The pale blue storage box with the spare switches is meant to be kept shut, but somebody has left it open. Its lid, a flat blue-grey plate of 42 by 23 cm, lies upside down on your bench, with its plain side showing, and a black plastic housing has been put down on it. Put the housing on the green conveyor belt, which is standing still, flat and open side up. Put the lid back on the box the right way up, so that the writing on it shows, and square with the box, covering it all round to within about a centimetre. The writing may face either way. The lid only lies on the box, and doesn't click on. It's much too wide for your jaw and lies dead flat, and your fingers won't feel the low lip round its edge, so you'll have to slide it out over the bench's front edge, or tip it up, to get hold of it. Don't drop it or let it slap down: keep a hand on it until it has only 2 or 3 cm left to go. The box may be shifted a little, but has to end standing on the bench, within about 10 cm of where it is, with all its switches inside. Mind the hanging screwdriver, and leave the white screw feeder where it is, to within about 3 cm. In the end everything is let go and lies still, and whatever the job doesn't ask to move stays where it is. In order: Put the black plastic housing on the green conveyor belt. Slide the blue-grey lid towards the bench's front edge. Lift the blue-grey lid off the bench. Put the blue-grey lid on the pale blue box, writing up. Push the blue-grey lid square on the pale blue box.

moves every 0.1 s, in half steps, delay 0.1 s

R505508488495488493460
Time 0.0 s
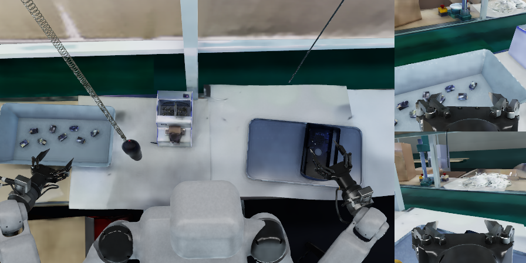C576 R611877329463527589593503538088e587880193 L389878320528562574594500465088e397838179

R506518477490474487460
R516524471488472483468
R517524470486472483487e579418489
R517524470486472483500e579406489
R515526469486472483500
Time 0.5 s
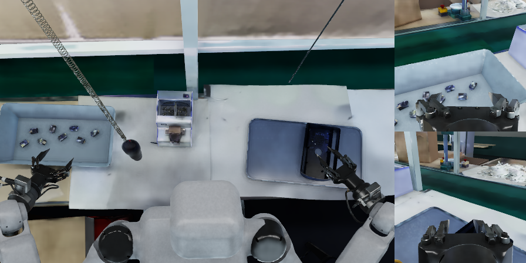C576 R612881323448540575581496558046e601868193 L389878320528562574594500465088e397838179

R514526470487472484500
R516522471488472483500e559420513
R516522471488472483500e559408513
R515526469486472483500
R514524470487472484500
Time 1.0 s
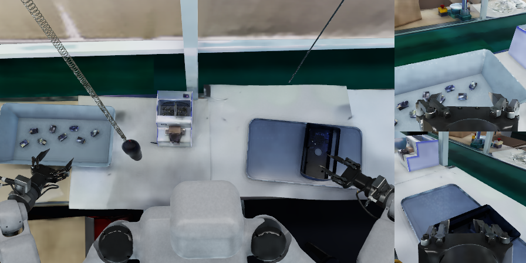C576 R615887315438556554561492579046e617849197 L389878320528562574594500465088e397838179

R514522473487472484500e541432529
R514520473487472484500e544406528
R514522470486472483500
R509516479490484490500
R508512484494486492500e516448518
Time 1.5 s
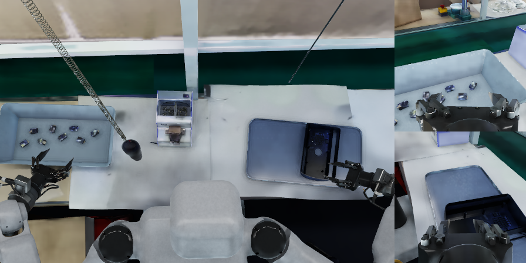C576 R617892308436570532539494592046e626832204 L389878320528562574594500465088e397838179

R509514479493482489500e517440524
R507514482490482490500
R506508489494490495500
R506506492497492495500
R506508489497492495500e505472512
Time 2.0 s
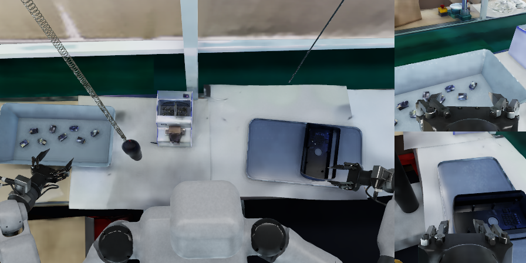C576 R619894304438576520526496596046e630822209 L389878320528562574594500465088e397838179

R503508490495490493500e507474514
R503508490495490493500
R503506490497490495500
R502506491495490496500
R502504494497494497500
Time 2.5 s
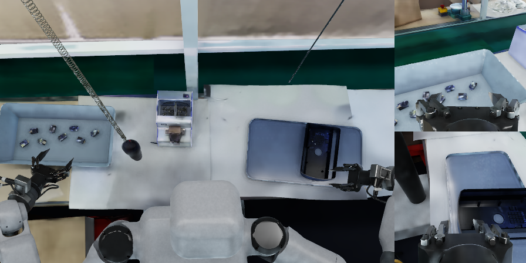C576 R620896302440579512518498598046e631818212 L389878320528562574594500465088e397838179

hold
hold
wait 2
R486518501
R472538506
R463546501497500500500
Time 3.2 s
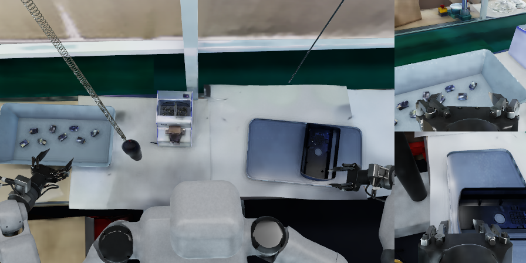C576 R619899302441580512517498599046e632816213 L389878320528562574594500465088e397838179

R462544502e501518498
R466536500e500522497
R469530506
R483516504502500501460
R493506499500500500460
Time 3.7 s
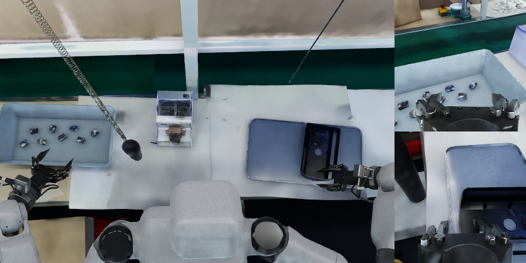C576 R612908303441580511518499598040e632819214 L389878320528562574594500465088e397838179

R497500500500500500466
R496500499500500500486
R497500500500500500488
R497500500500498500488
R498500499500498500488
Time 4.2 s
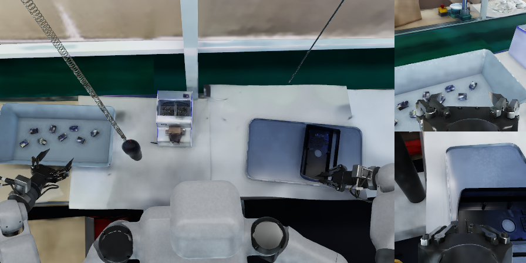C576 R611909303441580511518499598013e632819213 L389878320528562574594500465088e397838179

R500478500
R500456500
R499442504
R499442504
R499466504
R500490503
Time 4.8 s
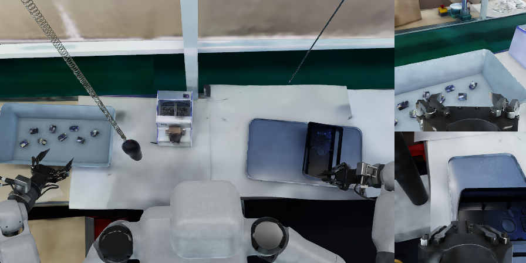C576 R611898303441580511517500599013e631819211 L389878320528562574594500465088e397838179

hold
hold
R500498513502504501490e503500505
R503500549502510504490e514504527
R508502597501520508490e527508561
R514504644502530510490e534512590
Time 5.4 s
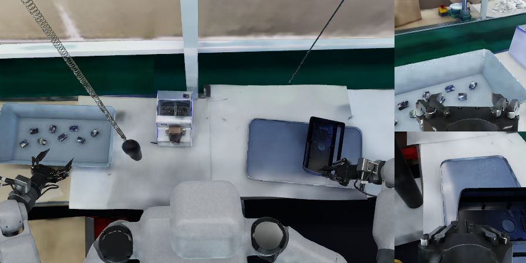C576 R611897310440578515522499597013e632819216 L389878320528562574594500465088e397838179

R522508678502536510490e535514612
R524510704501540508490e532514635
R530514719499544507490e522510650
R532518723497546503490e508508657
R532522716494546498490e494506658
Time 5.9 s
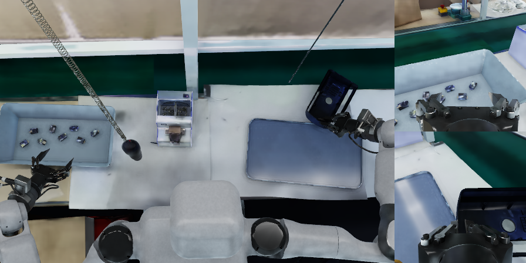C576 R616900366444574539559502581013e639822251 L389878320528562574594500465088e397838179

R527518703495542493490e478502653
R524510685495540491490e467496641
R518506657495536491490e461496623
R512504624496528489490e462496600
R509498590498520490490e466496573
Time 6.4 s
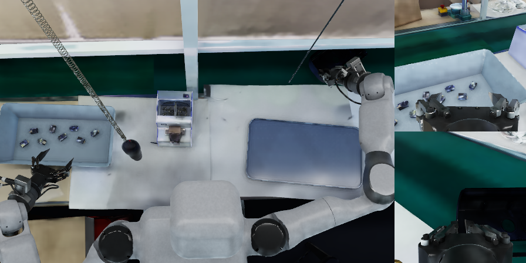C576 R619904408463579550581501559013e633822283 L389878320528562574594500465088e397838179

R506496552498512496490e479498542
R506498521e492498516
R509500505
R504500501
R500496503
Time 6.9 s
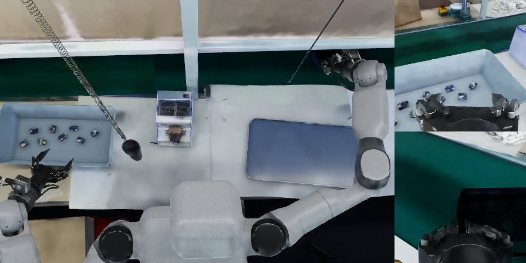C576 R620904417469580551585499553013e629822292 L389878320528562574594500465088e397838179

R499496504
R497496503
R499498502
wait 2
R500518500
R500538500
R501548498
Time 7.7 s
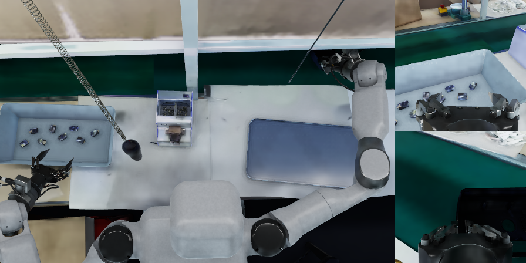C576 R620907417469580552585499553013e629823292 L389878320528562574594500465088e397838179

R503544497
R504532498
R504524498
R503512500500500500524
R501508498500500500524e497492503
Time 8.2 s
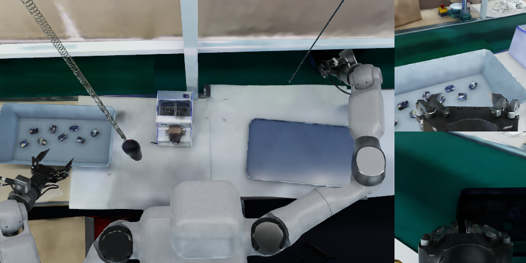C576 R620913417469580551585499553015e628825294 L389878320528562574594500465088e397838179

R501504498500500500520e497490503
R501502498500500497506
R500502500
R500504497
R503504497
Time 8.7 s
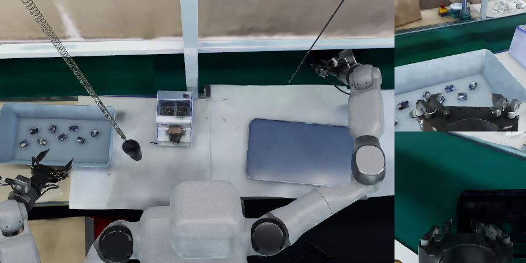C576 R620913417469580552585499553035e628824294 L389878320528562574594500465088e397838179

R516470477
R527438458
R527426460502500501540
R512436466502498501540
R504462483500500500540
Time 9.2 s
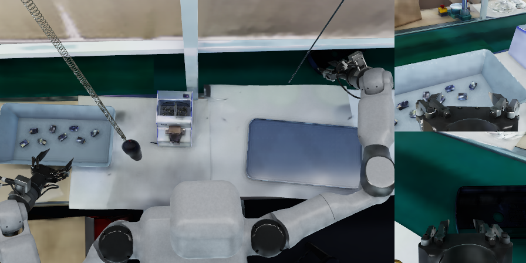C576 R625901409469580551585499553065e632820286 L389878320528562574594500465088e397838179

R501488496500500500522
R494500501500498500511
hold
hold
hold
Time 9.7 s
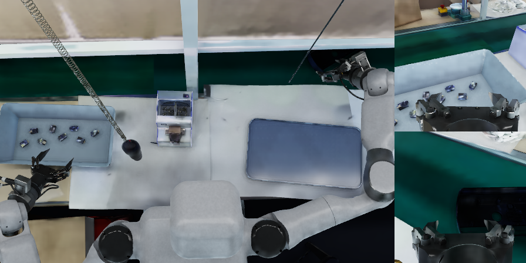C576 R626900408469580551585499553087e634819282 L389878320528562574594500465088e397838179

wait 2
R506500471494512498500
R510502441488522498500
R500500438490520500500
R494500441488518498500
R496498435487520500500
R500498440490520500500
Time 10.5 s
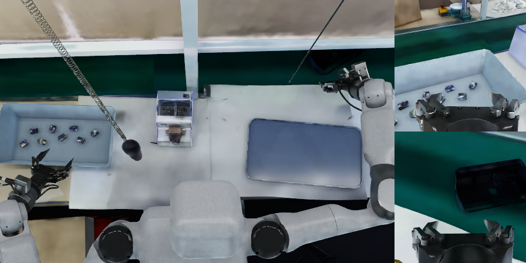C576 R629901395480586548593501537087e637818271 L389878320528562574594500465088e397838179

R510502428487524497500e490390471
R516506412484530494500e482378472
R522508407484532494500e483392468
R528512396481534495500e480406465
R522516404483530496500e482428472
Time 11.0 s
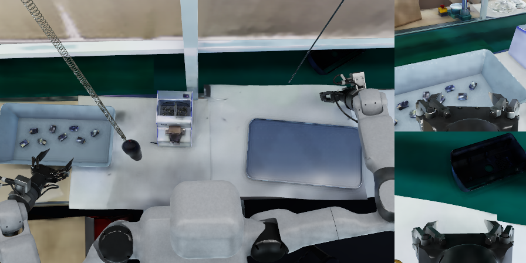C576 R630902381491590542598502518087e635800267 L389878320528562574594500465088e397838179

R507516428487520497500
R498512462493510499500
R496508471493508499500e480456512
R500506469493510499500e471442520
R504510464491510498500
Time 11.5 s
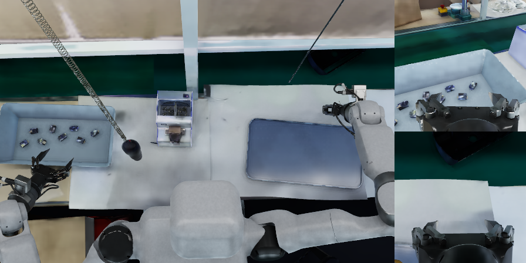C576 R633904368499594535600501502087e631787264 L389878320528562574594500465088e397838179

R500514469493508499500
R498506480497506500500e472458521
R498504483497506500500e463448532
R501506480494504498500
R498510480
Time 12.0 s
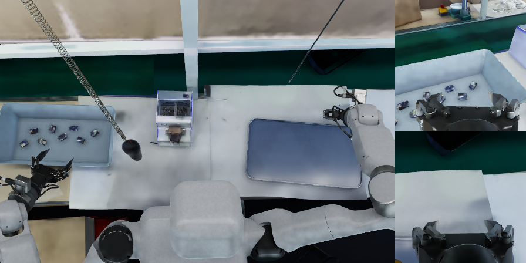C576 R634905362502595531600499495087e625777268 L389878320528562574594500465088e397838179

R499506486497504500500e471470526
R499504489e462460536
R500506484496502499500
R499510486
R497504495e491494511
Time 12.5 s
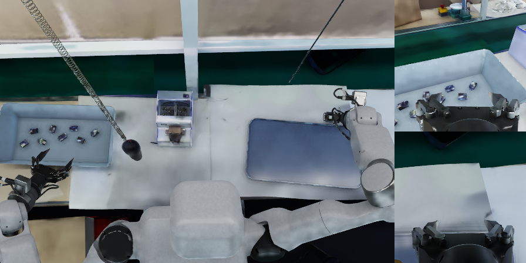C576 R634906359503596529600499492087e620772273 L389878320528562574594500465088e397838179

R497502497e491494508
hold
R497504497
R497504497
R497502497
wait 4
R500526497
R499552494
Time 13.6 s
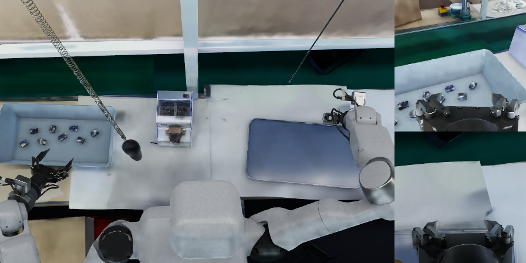C576 R634907359503596529600499492087e619771274 L389878320528562574594500465088e397838179

R499550492e499514530
R501528498e489502530
R506510499
R504504501
R503498490
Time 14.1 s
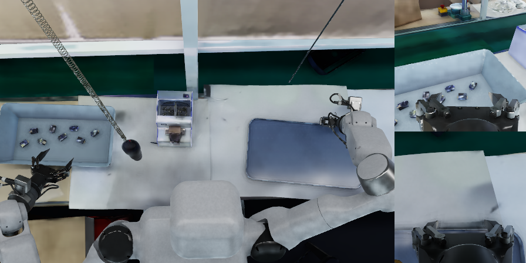C576 R633916357503596529600499492087e619774279 L389878320528562574594500465088e397838179

R504498480501502498500e487484500
R501500462500512500500e485476493
R501500449500520500500
R500502440498522499500
R498502439497522500500
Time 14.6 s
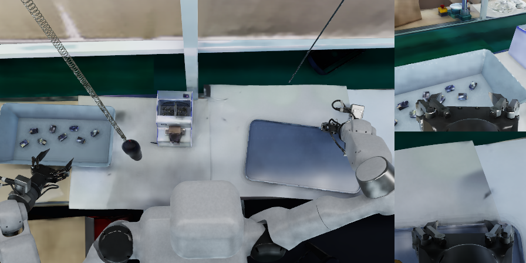C576 R635915350507595529598499481087e617770276 L389878320528562574594500465088e397838179

R497500441499520502500
R500500440500520500500
R498502439499522502500
R497502441499522502500
R499502442498522499500
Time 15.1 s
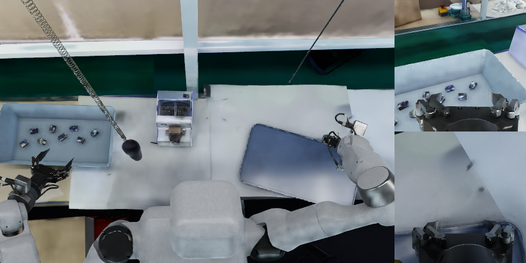C576 R635915336512595527592499462087e615766270 L389878320528562574594500465088e397838179

R498502439497522500500
R496496463499512502500
R500488490
R500446503500500500460
R498408499500500500460e451444449
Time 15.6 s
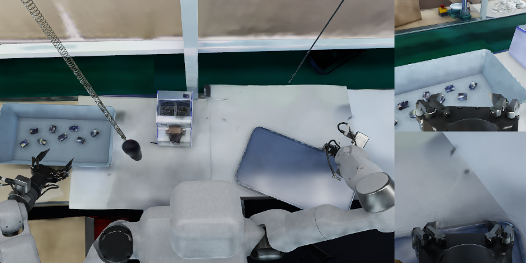C576 R635913326514596525587499451082e613762266 L389878320528562574594500465088e397838179

R503434503501498498468e467464458
R502480501501500498487
hold
hold
hold
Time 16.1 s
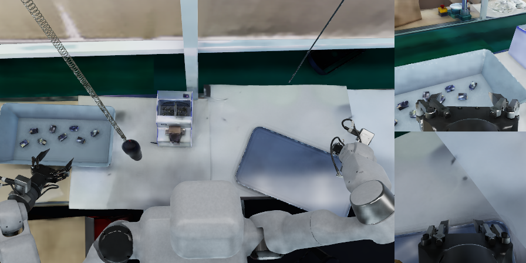C576 R635903326515596525587499451046e607755259 L389878320528562574594500465088e397838179

hold
R497480472508504512500
R494462441519508524500
R495468424520512526500
R490480424518512525500
R492490450512508517500
R494496451510508516500
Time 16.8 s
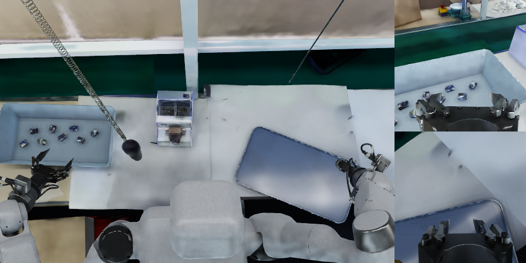C576 R633896311498592539581524447045e603753242 L389878320528562574594500465088e397838179

R488498439515508520500
R494500444513508516500
R492502444512510517500
R487502437515510520500e503508474
R494504444511510515500e506508484
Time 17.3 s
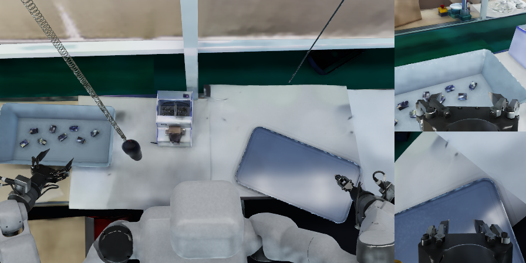C576 R629896297485585551572545446045e603754232 L389878320528562574594500465088e397838179

R493506442512510517500
R487504437516510521500
R493506442511508515500
R492506444511508515500
R487508437518510520500
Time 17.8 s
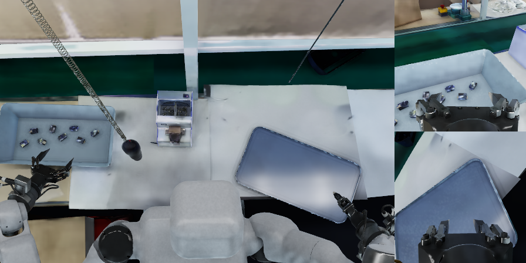C576 R626896285478576561561560448045e606758227 L389878320528562574594500465088e397838179

R492510444513510516500
R492514444511510515500e530534486
R484514438516510518500e538546482
R488516446512508517500
R492520447511508515500
